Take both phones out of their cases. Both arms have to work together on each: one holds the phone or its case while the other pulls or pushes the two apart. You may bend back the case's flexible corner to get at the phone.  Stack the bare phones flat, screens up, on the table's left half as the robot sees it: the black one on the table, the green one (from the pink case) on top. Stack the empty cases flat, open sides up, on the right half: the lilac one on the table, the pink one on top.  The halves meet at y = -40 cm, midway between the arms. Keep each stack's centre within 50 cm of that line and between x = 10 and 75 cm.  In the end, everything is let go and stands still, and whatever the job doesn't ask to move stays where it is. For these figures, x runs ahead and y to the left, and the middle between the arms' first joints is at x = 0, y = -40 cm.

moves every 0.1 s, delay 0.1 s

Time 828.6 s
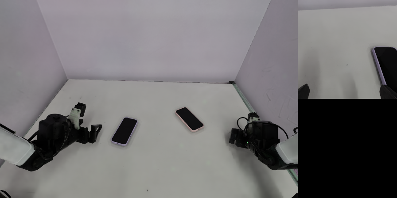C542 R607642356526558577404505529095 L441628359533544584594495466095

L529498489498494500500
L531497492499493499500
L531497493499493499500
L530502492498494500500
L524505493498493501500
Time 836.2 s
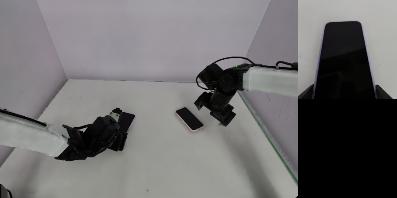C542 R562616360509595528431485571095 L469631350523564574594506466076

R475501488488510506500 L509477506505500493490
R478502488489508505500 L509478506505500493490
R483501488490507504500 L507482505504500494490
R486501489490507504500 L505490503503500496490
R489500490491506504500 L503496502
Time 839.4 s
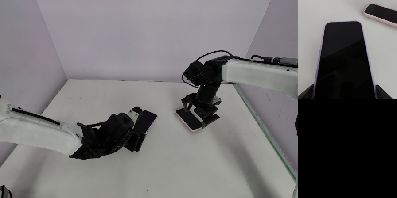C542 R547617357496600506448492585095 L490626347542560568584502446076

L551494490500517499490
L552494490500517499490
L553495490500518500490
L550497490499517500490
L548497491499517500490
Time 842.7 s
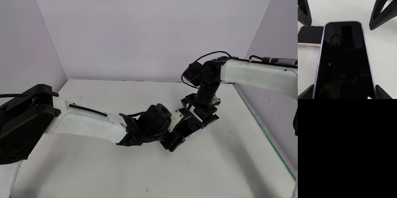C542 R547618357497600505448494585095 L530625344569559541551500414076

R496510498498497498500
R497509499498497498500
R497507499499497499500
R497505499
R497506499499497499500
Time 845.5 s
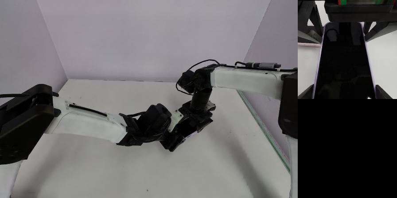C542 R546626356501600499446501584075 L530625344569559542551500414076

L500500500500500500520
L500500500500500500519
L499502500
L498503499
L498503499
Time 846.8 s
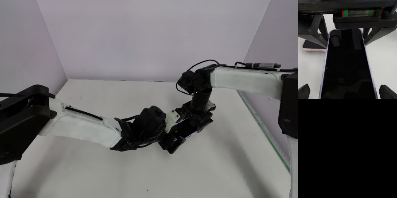C542 R546626356501600499445501584075 L529620345574548547552505415094

R506501500497512506490 L516462501521499484500
R513502501496517509490 L509476501533505501460
R519502503497520510490 L503491501546511519460
R520498505498522512490 L499506500556514535460
R518491506500522513490 L497515498562516544468
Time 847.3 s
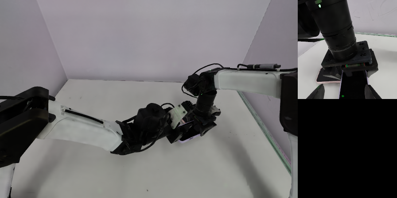C542 R552631355497600492457506590075 L535604346581523554547531417053

R514486508502522514490 L497518497564516547473
R511484508503520514490 L497519497562516546488
R506485507503516512490 L497520497549512538500
R503487506502516512490 L496521496550513539500
R501487506501517512490 L496521496552513541500
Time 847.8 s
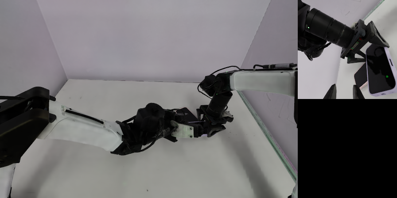C542 R561632356486599492479505598075 L535604346581521555506590456024

R499487505502514510490 L496520496542511534500
R496485505502510508490 L498523498528507524500
R494484505504506506490 L500524499515504515500
R493484505504504506490 L502526501507502510500
R494484504504503505490 L503525502503501507500
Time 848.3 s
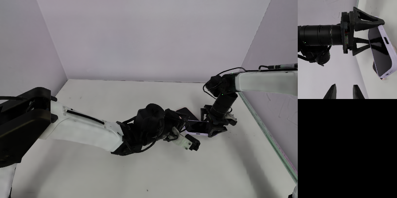C542 R562633357480598492490506599075 L535605346581522555477597496024

R494485503503502505490 L504520503502500504500
R494487503503501504490 L504512501
R496491502502501503490 L504508500
R498497501 L502506500
L502505501
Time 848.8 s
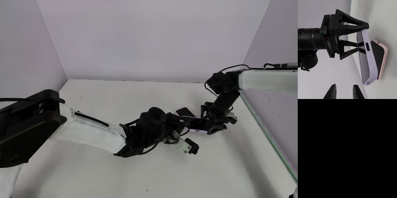C542 R561629357475597496492502600075 L536610347580524554473596497024

L501506501
L501507500
L501507500
L500505500
hold
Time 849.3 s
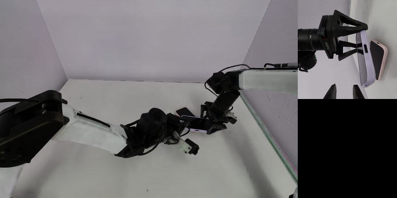C542 R560629358475597496492502600075 L536611347580524554472596498024

hold
hold
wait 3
L505501502
L510503504
L509506504
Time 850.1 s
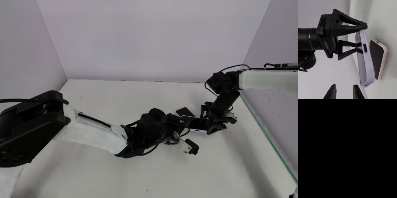C542 R560629357475597496492502600075 L537611348580524555473596498024

L505512502
L499514500
L498512499
L496511499
L495511498
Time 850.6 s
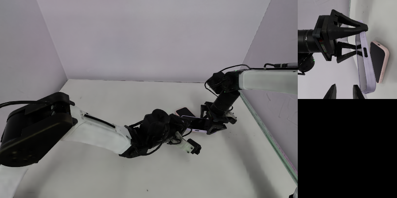C542 R560629357475597496492502600075 L538612348580523555473596498024

L494515497
L492519497498500503500
L492522496498500503500
L492523497498500503500
L493523497498500503500
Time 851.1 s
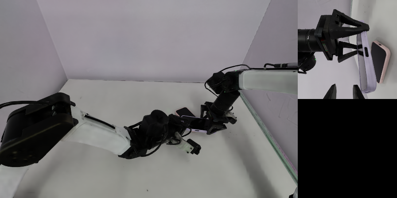C542 R560629357475597496492502600075 L538612348581521555475597499024

L493523498498500503500
L493522498499500503500
L494521498499500503500
L494519499499500503500
L494517499498500503500
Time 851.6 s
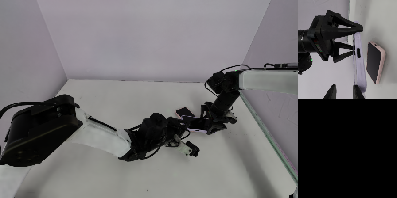C542 R561629357475597496492502600075 L538615348581521555475597499024

L494516499498500503500
L493516498498500504500
L493516498498500504500
L493516498498500504500
L494516498498500504500
L495514499498500504500
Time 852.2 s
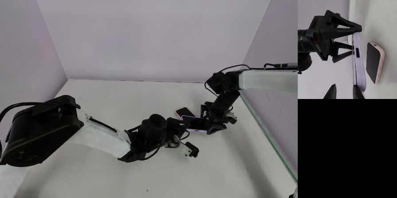C542 R561629358475597496492502600075 L537616348581521555475597499024

L497511499499500503500
L498508500
L499507499
L499506500
L500505499
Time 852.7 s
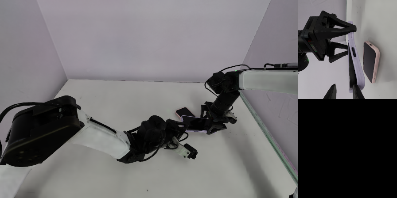C542 R561629358475597496492502600075 L536618347580523555474596499024

L500505500
L500504500
L500502500
L500501500
hold
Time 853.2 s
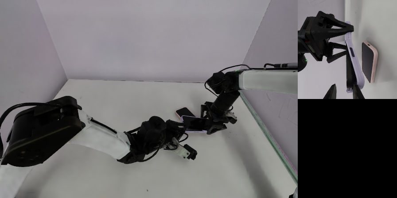C542 R561629358476597496492502600075 L536619347580524555473596498024

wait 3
L500498500
L500498500
L500498500
L500498500
R496500498500499500490 L500498500
R493500497500498500490 L501498500
R490500496498501500490 L500498500
R487500494497504500490
R483500492497504500490 L500498500
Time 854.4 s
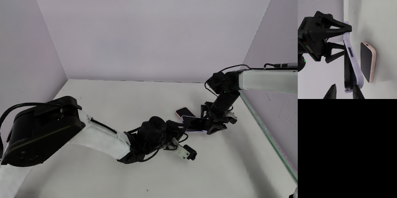C542 R561629357476597496493502600075 L536620347580525555472596498024

R479500491497504500490 L501498500
R476499490498501501490 L501498499
R474499490498498502490 L502498499
R478499491499497503490 L502497499
R484499494499496503490 L502498500
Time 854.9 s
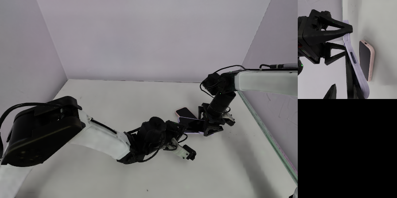C542 R557629355478597495497504600075 L535621348579525556471596498024

R487499495500495502490 L501498500
R490499497500496502490 L501498500500501498490
R493499499500496502490 L501498499500501498490
R496499500501496502490 L502498499500501498493
R497499501501496502490 L503495499501501497500
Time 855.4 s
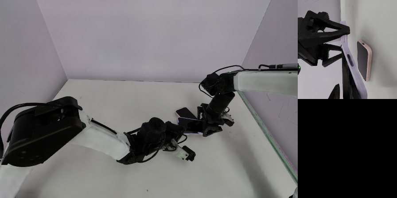C542 R556629355477597495497505600075 L535622347579527556470595497014

R497499501501496502490 L503495499501501497500
R497499501501496502490 L503495500
R496499501501496502490 L502495500
R496499501501497502490 L502495500
R496499500500497502490 L502495500
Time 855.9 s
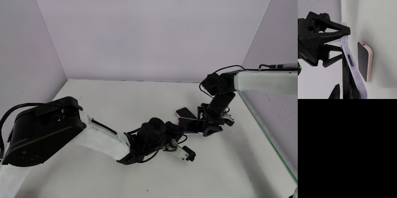C542 R556629355477597495496505600075 L535622347579526555471596498014

R496499500500497502490 L501496501
R496499500501497502490 L501496501
R496499500 L501496501
R496499500 L501496500
R496499499 L501497501
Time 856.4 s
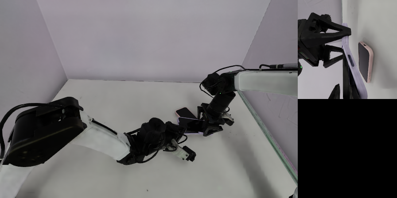C542 R556629355477597495494504600075 L536621347580525555471596498014

R496500499 L501497501
R496499498 L500497501
R497500498 L501497500
R497500498 L501497500
R497500498 L501497501
R497500499 L500497501
R498500499 L500498501
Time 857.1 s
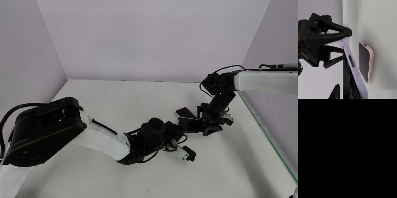C542 R556629356476597495493503600075 L536621347580525555472596498014

hold
hold
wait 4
L500499500500500500486
L500499501500500500486
L501497501500500500493
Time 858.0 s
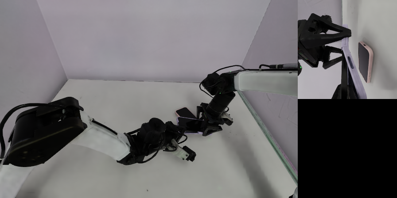C542 R556629356475597495493503600075 L536622347580525555472596497008

L501497500501500500493
L501497500501501500493
L503490500499500504493
L505483501497499508493
L507479499496498512493
R499500498 L507475500495497515493
R497499497 L506476499495496516493
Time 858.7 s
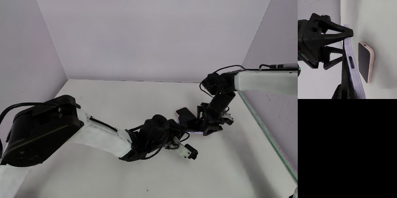C542 R557629356477597496493502600075 L537620348578530555467594495008

R496499497 L505477498495496516493
R495499497498501502490 L504478498497497515493
R494499496497501503490 L504479497498497515493
R493499496497502503490 L504480497499497515493
R494498496497502503490 L505480497499497515493
